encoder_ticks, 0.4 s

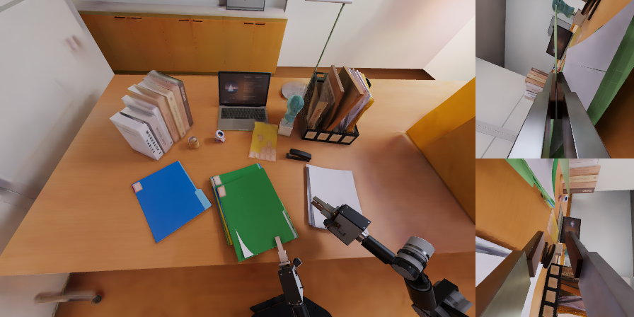R joints 113 -82 -110 -116 9 58 -82, 603 -177 108, 91 35 -24, 22 8 97, 25. L joints -74 -112 157 -89 109 58 -11, 519 14 77, 100 -7 4, 1 -39 -92, 1. Torso joints 498. Base. Camera 483 207 745, 52 -19 -83, -28 -96 4
3331,1110,791,725,2155,2709,1118,25,1209,778,3837,1039,3292,2713,1921,1,498,0,0,2048

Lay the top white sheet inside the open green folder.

3331,1110,791,725,2155,2709,1118,25,1223,772,3826,1041,3306,2698,1936,0,498,0,0,2048
